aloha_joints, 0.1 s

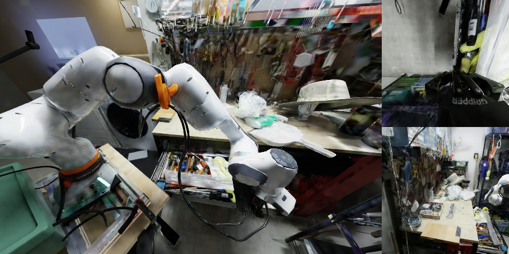R joints -45 60 -19 -84 27 141 -13, 340 -611 -158, 0 -1 -100, 89 45 0, 4. Camera 30 -523 442, 64 49 -59, 59 -81 -2
[-0.779, 1.045, -0.326, -1.467, 0.463, 2.459, -0.225, 0.05]

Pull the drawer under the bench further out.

[-0.780, 1.041, -0.328, -1.467, 0.461, 2.450, -0.219, 0.01]
